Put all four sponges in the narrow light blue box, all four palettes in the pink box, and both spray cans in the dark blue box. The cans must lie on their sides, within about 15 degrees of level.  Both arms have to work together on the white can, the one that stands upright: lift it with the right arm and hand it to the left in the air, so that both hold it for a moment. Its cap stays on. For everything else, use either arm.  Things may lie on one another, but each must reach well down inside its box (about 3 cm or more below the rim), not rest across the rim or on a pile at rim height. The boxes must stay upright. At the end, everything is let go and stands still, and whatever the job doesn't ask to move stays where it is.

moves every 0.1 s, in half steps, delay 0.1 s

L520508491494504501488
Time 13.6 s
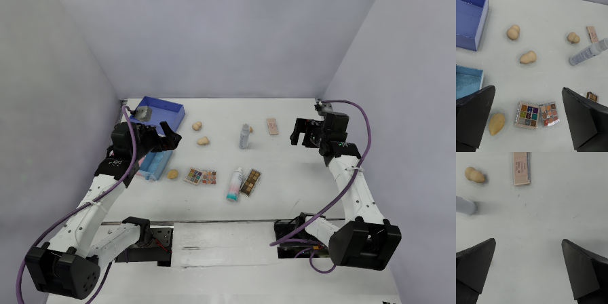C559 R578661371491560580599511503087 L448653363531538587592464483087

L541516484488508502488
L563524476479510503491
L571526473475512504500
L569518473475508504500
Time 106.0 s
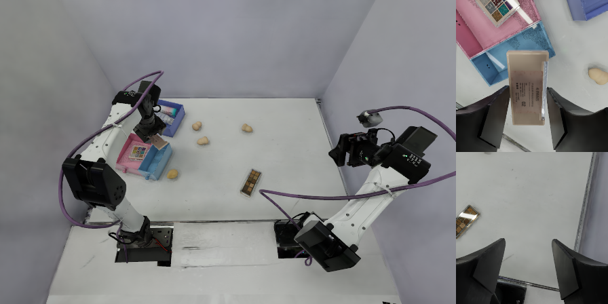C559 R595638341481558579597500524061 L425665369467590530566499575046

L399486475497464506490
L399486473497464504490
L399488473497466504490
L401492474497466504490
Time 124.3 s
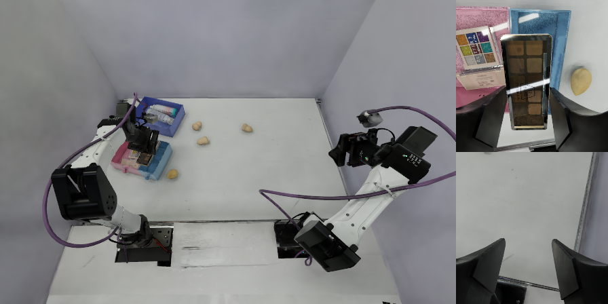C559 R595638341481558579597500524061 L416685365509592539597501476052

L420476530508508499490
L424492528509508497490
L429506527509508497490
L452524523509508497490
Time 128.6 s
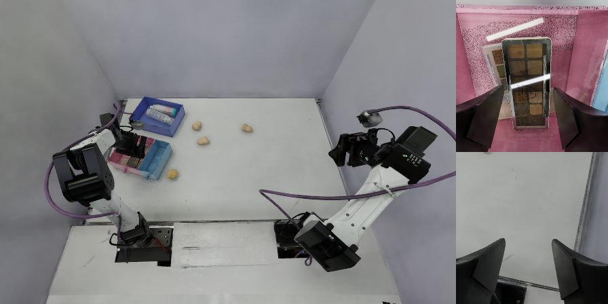C559 R595638341481558579597500524061 L398703371510590542597501474063

hold
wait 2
L500472500
L500444498
L510400502500502500500
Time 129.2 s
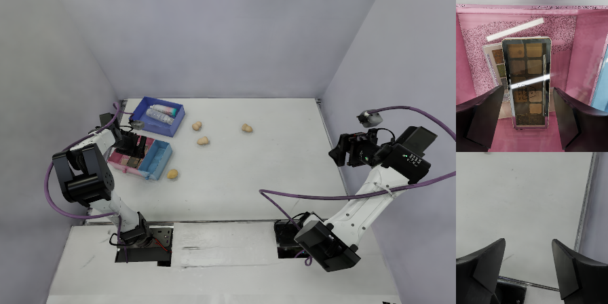C559 R595638341481558579597500524061 L398702371511590542597501474063

L518366511504506499500
L546378516507512495500
L573410514504516490500
L598460510501522484514
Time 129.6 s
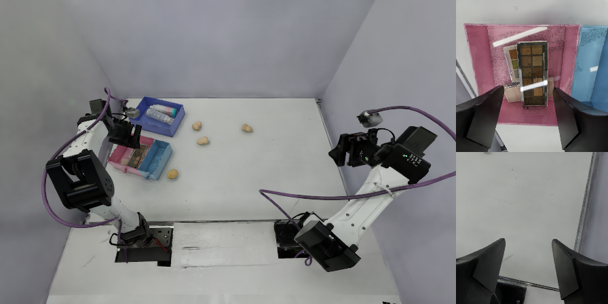C559 R595638341481558579597500524061 L399683374510587547596504472063

L603486515499522480514
L600496522503522480510
L596496530507520479500
L598498534511520480500
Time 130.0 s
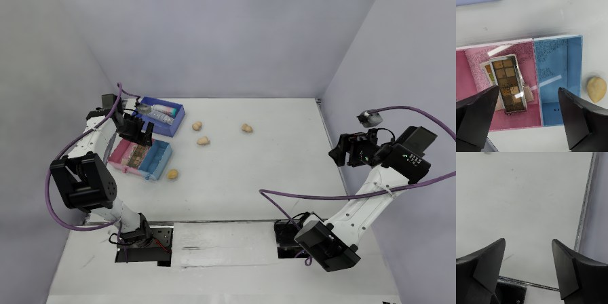C559 R595638341481558579597500524061 L413680376521586546592499461077

L597500540513520480500
L597504542513522480500
L599508538511522480500
L599514538509522479500
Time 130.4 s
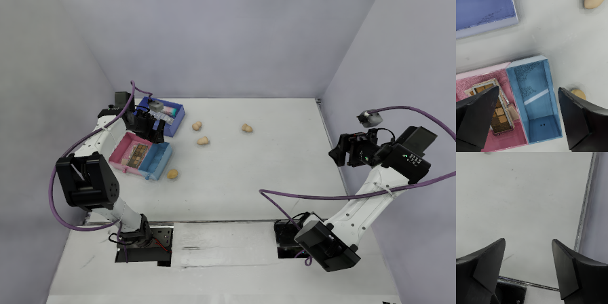C559 R595638341481558579597500524061 L427678380532581549587496450077

L599520538507522479500
L599526538507522479500
L599524538507522479500
L601520541509522479500
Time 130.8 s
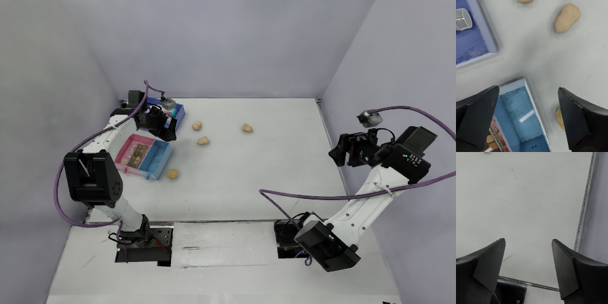C559 R595638341481558579597500524061 L441678385543576549580493441077

L601518541509524481500
L601518541509524481500
L600512543511524480500
L601502549513524480500
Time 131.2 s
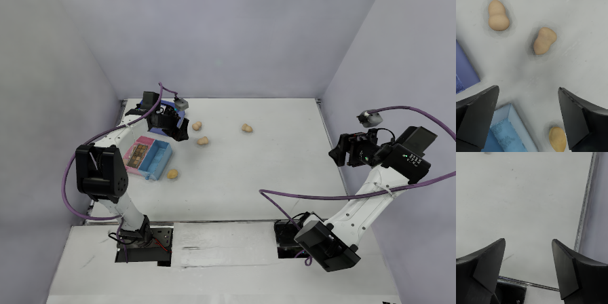C559 R595638341481558579597500524061 L454681388553571546572490431077

L603492553516524478500
L605490553518524479500
L603492549516524478500
L604496547516524478500
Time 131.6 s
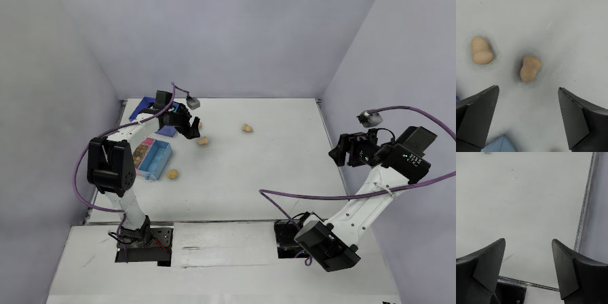C559 R595638341481558579597500524061 L468682393563565543563489423077

L604496547516524478500
L604496545516524478500
L606496544513526480500
L606494544513526480500
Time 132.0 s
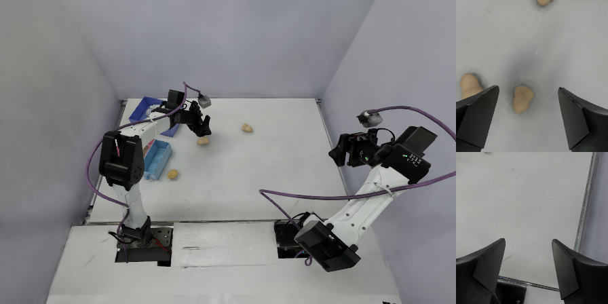C559 R595638341481558579597500524061 L481682398572557539554490416077

L606496544513526480500
L603498539513526480500
L604502535513526480500
L604502533513526480500
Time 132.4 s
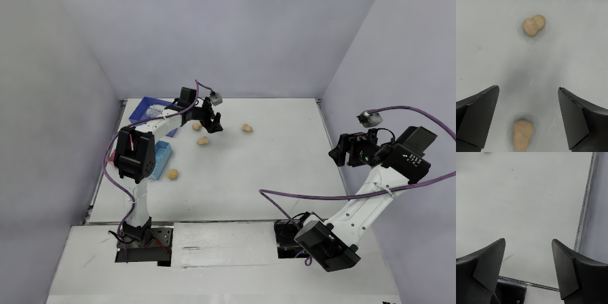C559 R595638341481558579597500524061 L496681403580550534543492410077

L604502533513526480500
L604500533513528480500
L602502533511528480500
L601504529511528482500
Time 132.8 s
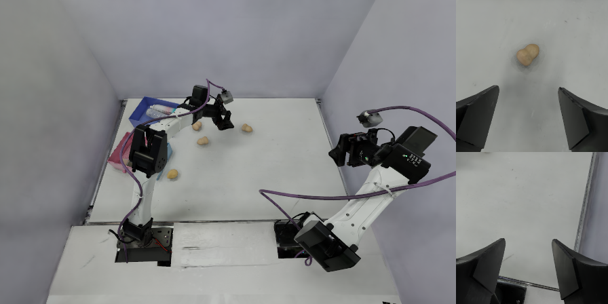C559 R595638341481558579597500524061 L510681409587541528532495405077

L599508524511528482500
L596520520509526483500
L589530514507526485500
L564536504500520490500
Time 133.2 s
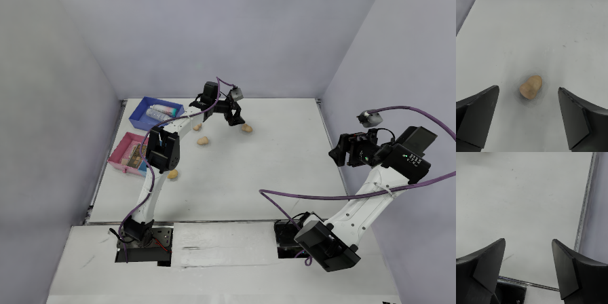C559 R595638341481558579597500524061 L524680415593531521521502402077

L541552497495514495500
L522558491492510499500
L515556494494508497500
L515546496496506497500
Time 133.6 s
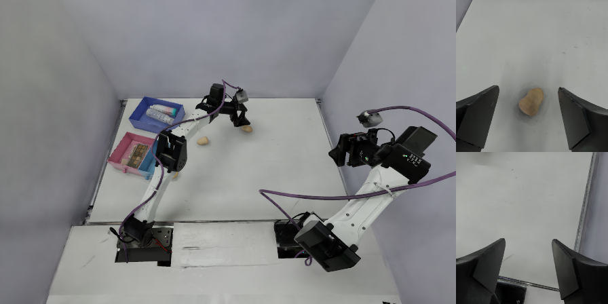C559 R595638341481558579597500524061 L530684416594529516516502401077

L513542496498506498500
L513540496498506498500
L513542496498506498500
L511544496498506498500
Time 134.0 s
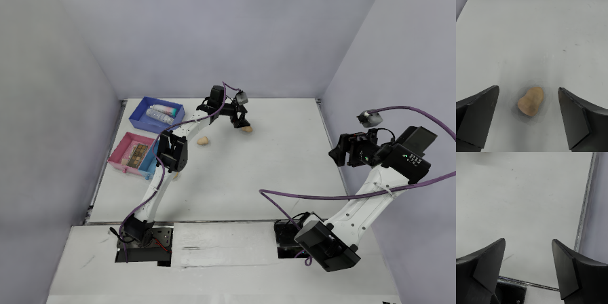C559 R595638341481558579597500524061 L530687416595529515515502401077

L511546494
L511546494
L511552494
L509554493
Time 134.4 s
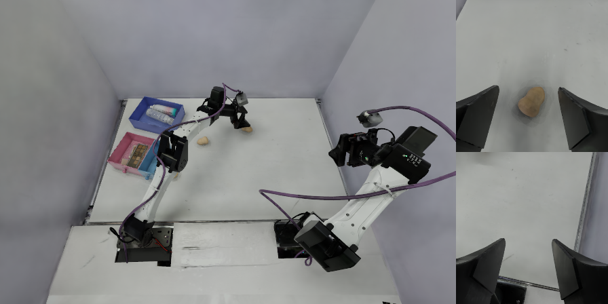C559 R595638341481558579597500524061 L530688416595528515515502401077

L509550491
L509548491496504499500
L508546489494504499500
L508542491494504499500
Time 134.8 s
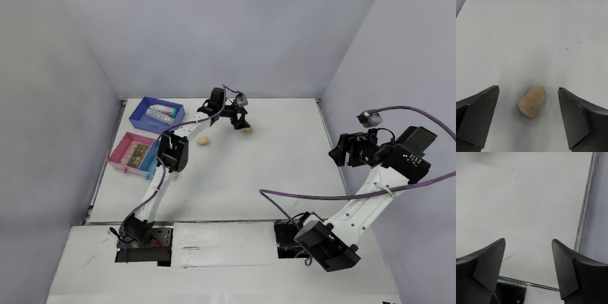C559 R595638341481558579597500524061 L530690416595528515515503401077

L509536491496504499500
L509530491
L507526493
L505514495
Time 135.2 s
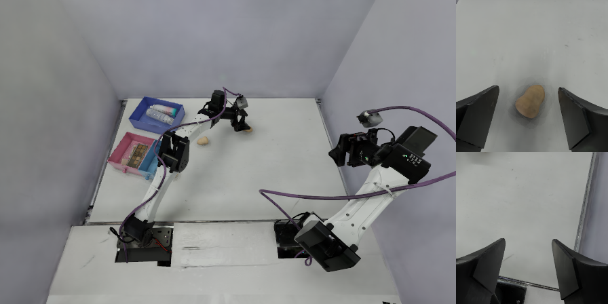C559 R595638341481558579597500524061 L531693415595528514514502401077

L500504498
hold
L498496502
hold
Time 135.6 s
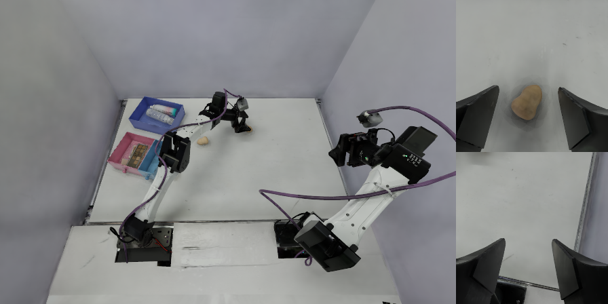C559 R595638341481558579597500524061 L532695415595528513513501401077

L498498502
L498498502
L498498502
L498498502
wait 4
L500512500500502500500
L500528500500506500500
L502544500
L502556500
L504554501
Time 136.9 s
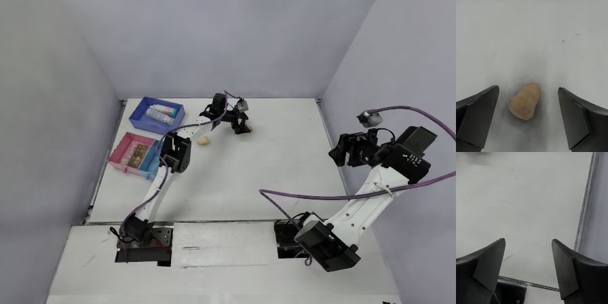C559 R595638341481558579597500524061 L532699414595528511512499401077

L505536505507502497500
L505520505509502497500
L503522505509502497500
L502528502
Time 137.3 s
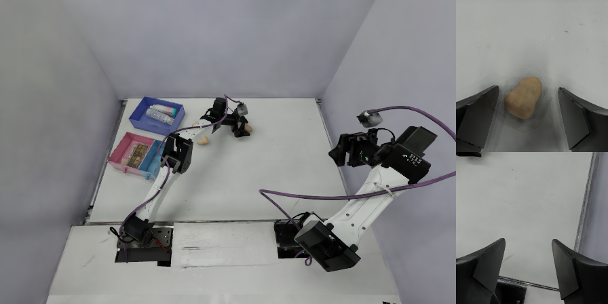C559 R595638341481558579597500524061 L532704414595528511511499401077

L500534500
L500538498
L500536500
L502532500
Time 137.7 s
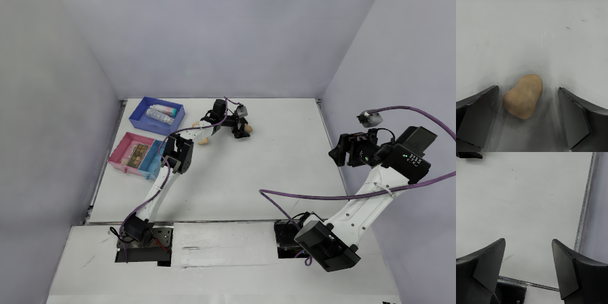C559 R595638341481558579597500524061 L532707414595528511511499401077

L502526500
L502520500
L500520500
L500518500
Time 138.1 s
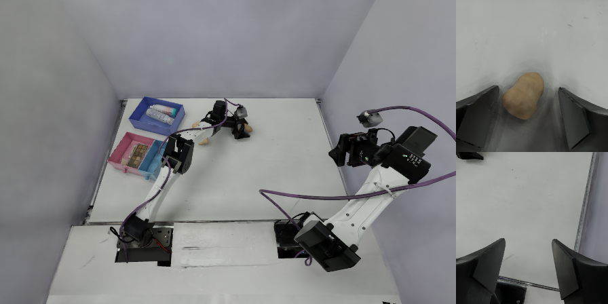C559 R595638341481558579597500524061 L532708414596527511511500401077

L498518500
L498520500
L498518500500502502460
L498518498500500502460
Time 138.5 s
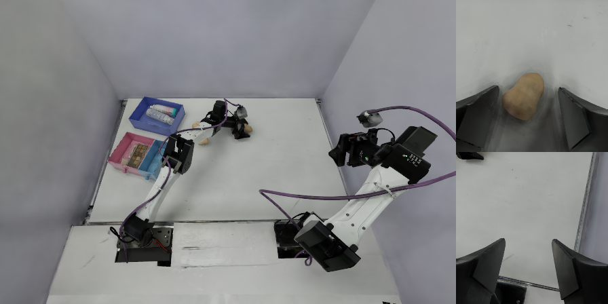C559 R595638341481558579597500524061 L532708414596526510510501401071

L498518502499498504460
L497518504497496504461
L495518505497496504465
L495518505497496504466
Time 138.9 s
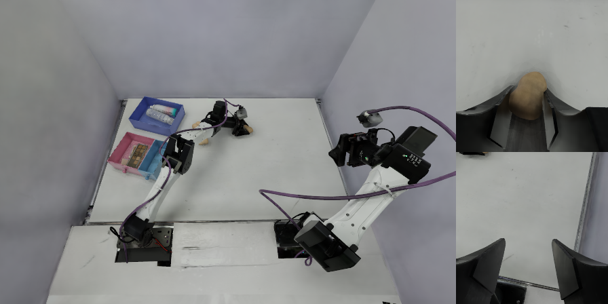C559 R595638341481558579597500524061 L533708414596525509508502400034

L495518503497496504466
L498518500495498503490
L496518499495498503490
L496518499495498503490
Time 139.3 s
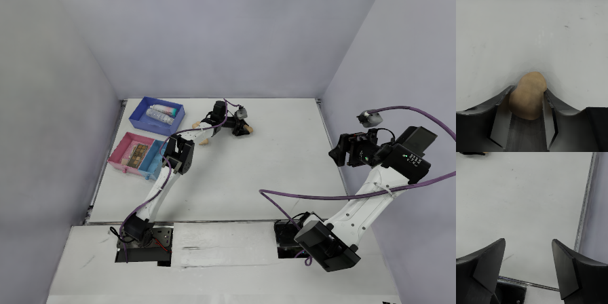C559 R595638341481558579597500524061 L533708414596525509508502400034

L496518497495498505490
L496518497495496505490
L496518497495496505490
L494518499495496505490
L494518499495496505490
L494490499495496505490
L494460497495498505490
L489422494495498505490
L483382491497498508490
L457352475498502512490
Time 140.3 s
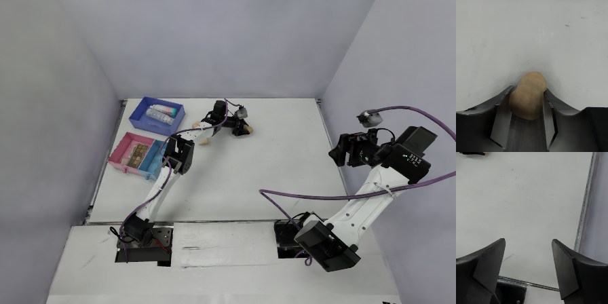C559 R595638341481558579597500524061 L532708414596528509509500400034

L463356480501504506490
L473360490509504497490
L461340490515506496490
L445352477514510502490
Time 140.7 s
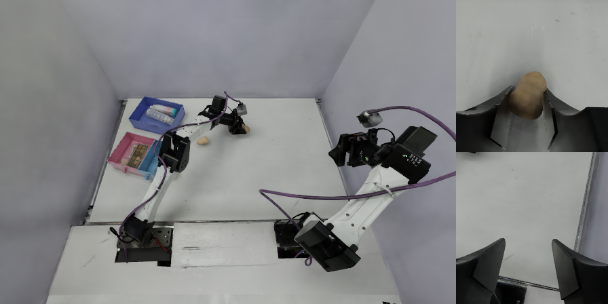C559 R595638341481558579597500524061 L527703410593537507510495401034

L453360478514510500490
L447350477516510499490
L440366468516512501490
L428384456513514506490
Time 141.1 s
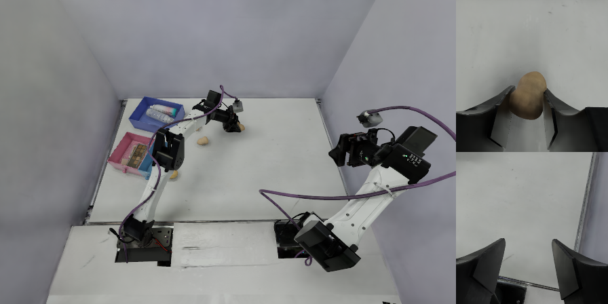C559 R595638341481558579597500524061 L520696407590544505508495400034

L421394453513516508490
L417400452513516508490
L415408450513514508490
L417414448513514510490
